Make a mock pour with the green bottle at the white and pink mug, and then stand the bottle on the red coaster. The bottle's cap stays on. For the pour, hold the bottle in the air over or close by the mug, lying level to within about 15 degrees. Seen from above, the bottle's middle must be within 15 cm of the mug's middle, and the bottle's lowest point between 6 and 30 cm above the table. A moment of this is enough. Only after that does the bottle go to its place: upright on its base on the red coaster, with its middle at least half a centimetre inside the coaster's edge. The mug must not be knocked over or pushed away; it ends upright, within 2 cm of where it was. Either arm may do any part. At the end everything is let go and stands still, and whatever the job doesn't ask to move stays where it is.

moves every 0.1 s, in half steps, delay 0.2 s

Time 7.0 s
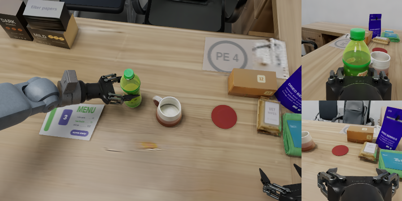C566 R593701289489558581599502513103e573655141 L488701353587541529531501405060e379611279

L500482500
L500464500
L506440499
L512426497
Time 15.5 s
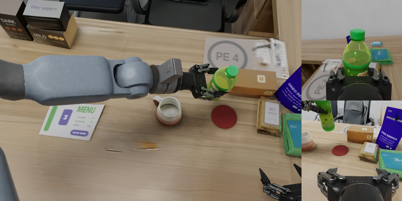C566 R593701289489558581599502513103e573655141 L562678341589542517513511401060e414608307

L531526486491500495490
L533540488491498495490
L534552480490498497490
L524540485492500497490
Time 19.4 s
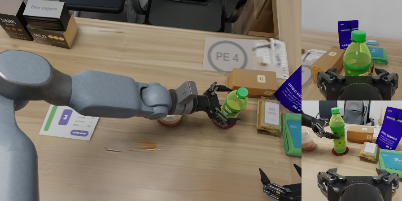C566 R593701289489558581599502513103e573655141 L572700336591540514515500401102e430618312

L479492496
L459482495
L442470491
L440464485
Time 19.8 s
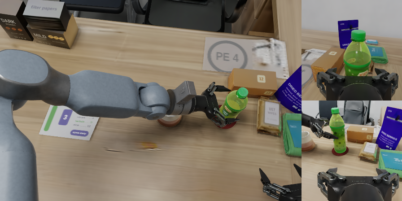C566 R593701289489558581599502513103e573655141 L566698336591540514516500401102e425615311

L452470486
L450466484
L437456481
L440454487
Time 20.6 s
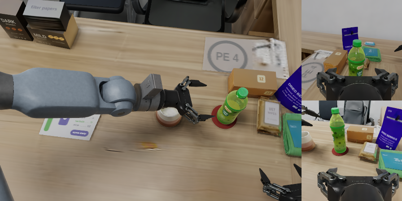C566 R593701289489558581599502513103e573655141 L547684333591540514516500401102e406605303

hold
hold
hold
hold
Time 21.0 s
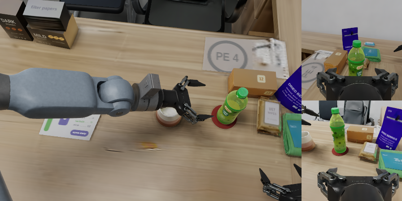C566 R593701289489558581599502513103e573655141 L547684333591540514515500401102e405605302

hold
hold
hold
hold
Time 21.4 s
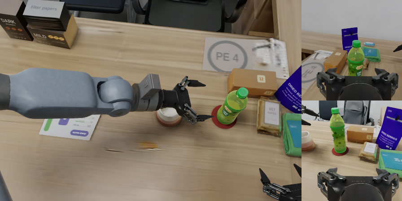C566 R593701289489558581599502513103e573655141 L547684333591540514515500401102e405605302

hold
hold
hold
hold
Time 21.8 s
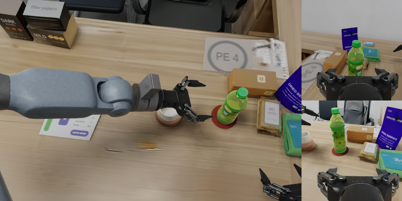C566 R593701289489558581599502513103e573655141 L547684333591540514515500401102e405605302

hold
hold
hold
hold
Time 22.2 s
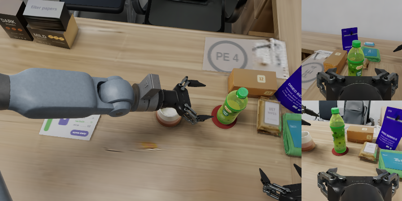C566 R593701289489558581599502513103e573655141 L547684333591540514515500401102e405605302

done
